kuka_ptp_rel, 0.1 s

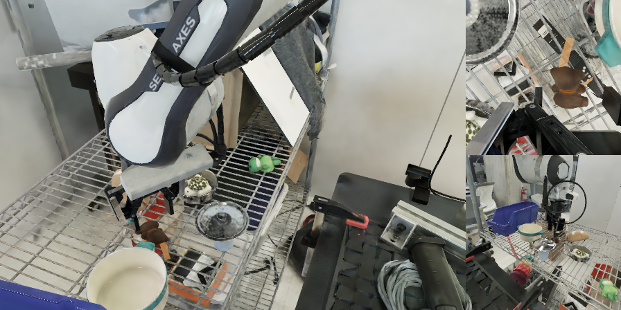R joints 2 40 3 -108 -2 148 33, 626 52 64, -1 2 -100, 46 89 1, 65. Camera 286 401 564, 36 -71 -61, -89 -45 0

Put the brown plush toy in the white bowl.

PTP_REL {A1 -0.02, A2 -0.07, A3 0.01, A4 0.01, A5 0.08, A6 -0.11, A7 0.04}
GRIP(65.6)
